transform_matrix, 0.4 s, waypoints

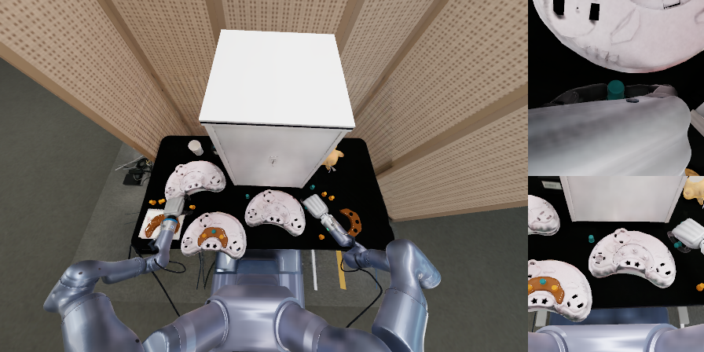R 383 -269 62, 6 7 -100, 83 55 9, 16, tips 6 102 105, -7 120 136, -14 88 86, -30 82 72, -47 87 67. L 388 366 41, 12 -32 -94, 95 32 1, 63, tips -14 97 127, -7 147 141, 8 84 88, 24 83 75, 41 91 65. Camera 222 -24 901, 37 -1 -93, 0 -100 2
right matrix: -0.554 0.830 0.059 0.383 0.832 0.550 0.072 -0.269 0.027 0.089 -0.996 0.062; gripper: 0.016; thumb: 0.006 0.102 0.105; index: -0.007 0.120 0.136; middle: -0.014 0.088 0.086; ring: -0.030 0.082 0.072; little: -0.047 0.087 0.067
left matrix: -0.300 0.947 0.119 0.388 0.889 0.322 -0.324 0.366 -0.345 0.009 -0.938 0.041; gripper: 0.063; thumb: -0.014 0.097 0.127; index: -0.007 0.147 0.141; middle: 0.008 0.084 0.088; ring: 0.024 0.083 0.075; little: 0.041 0.091 0.065

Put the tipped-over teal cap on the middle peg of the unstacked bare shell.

right matrix: -0.471 0.870 -0.149 0.386 0.767 0.487 0.418 -0.192 0.436 0.083 -0.896 0.082; gripper: 0.000
left matrix: -0.300 0.946 0.119 0.388 0.889 0.323 -0.324 0.366 -0.345 0.009 -0.938 0.041; gripper: 0.069; index: -0.007 0.146 0.141
